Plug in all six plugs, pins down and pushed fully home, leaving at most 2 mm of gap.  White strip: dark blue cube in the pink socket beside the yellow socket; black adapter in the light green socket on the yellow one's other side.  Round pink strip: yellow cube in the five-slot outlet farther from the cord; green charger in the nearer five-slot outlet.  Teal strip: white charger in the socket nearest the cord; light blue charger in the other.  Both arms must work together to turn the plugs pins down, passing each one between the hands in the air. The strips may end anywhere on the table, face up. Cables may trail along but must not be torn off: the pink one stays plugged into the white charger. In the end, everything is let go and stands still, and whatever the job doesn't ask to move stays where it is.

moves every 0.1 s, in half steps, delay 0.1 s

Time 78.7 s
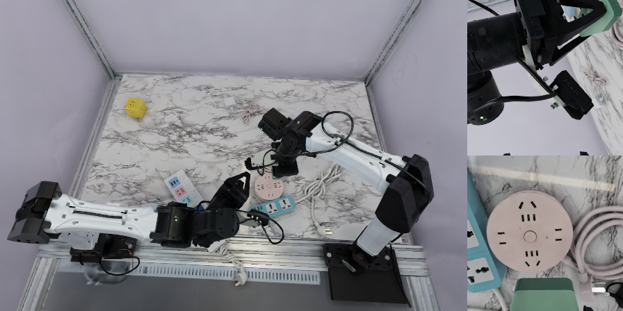C562 R530688336492600502491497600041 L504656317550528582464593490043

R511534489496496486490 L484492504511492511500
R513532489497498489490 L484494506509492511500
R516538486495498488490 L486494504509492511500
R519544483493498488490 L486494504507494510500
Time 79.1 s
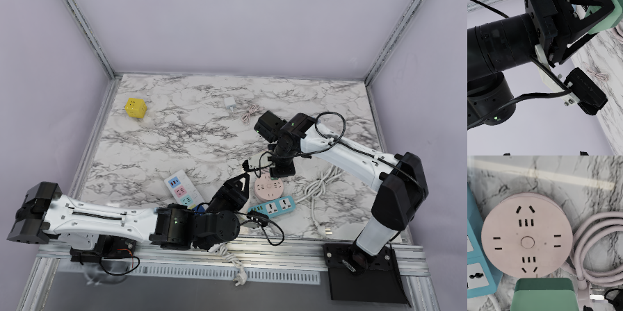C562 R529690336493600503489496599041 L503656317549527583462592492043

R522548479489498487490 L486494504507494510500
R523544477489498487490 L486494504507494510500
R522538479489498487490 L488494505508494508500
R523534477489498487490 L488492505506494508500
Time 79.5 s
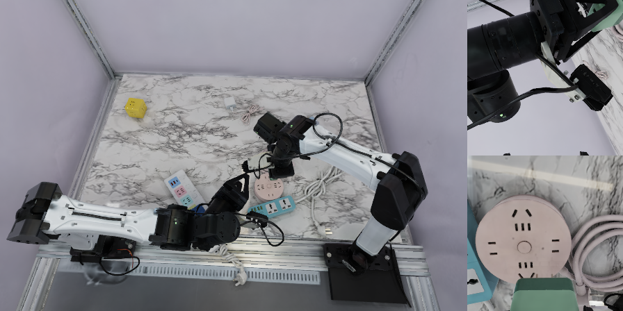C562 R529692337493600504489495599041 L503656316548527583461592493043

R523532477489500487490 L488492507506494508500
R523532477489500487490 L490492507506494508500
R524530475489500487490 L490494506507494506500
R522526479491500487490 L493498504505496505500
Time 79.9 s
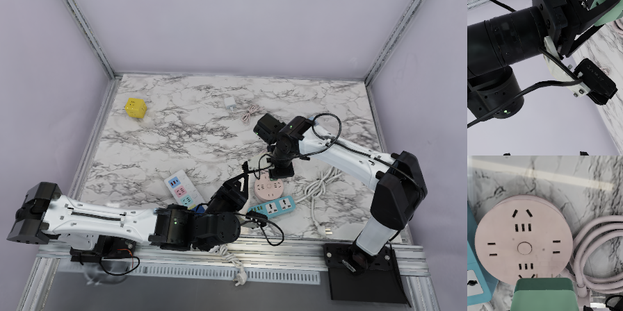C562 R529694336494600503488496599041 L503655317547527584459591493043

R517516484494500490490 L495502503
R509506490498500493490
R506500493
R505500495
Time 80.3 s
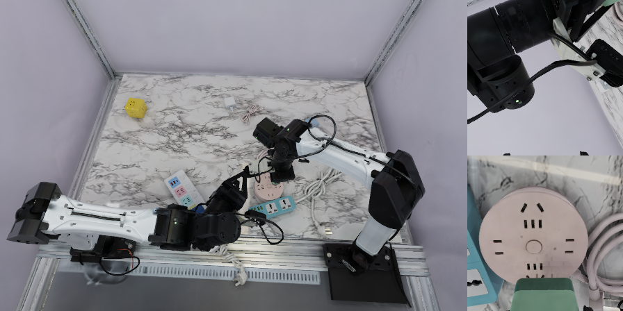C562 R531697335497600501488499599041 L502655317545526585457590494043

R505500497
hold
hold
hold
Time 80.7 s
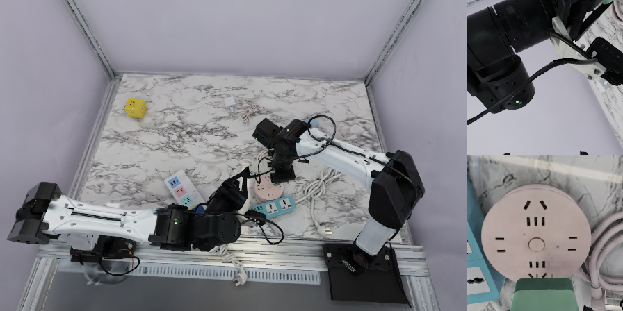C562 R531697334499600500488499599041 L502655317545526585457590495043

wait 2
R501504498
R499508496
R500512494502500499490
R497512497
R494510500
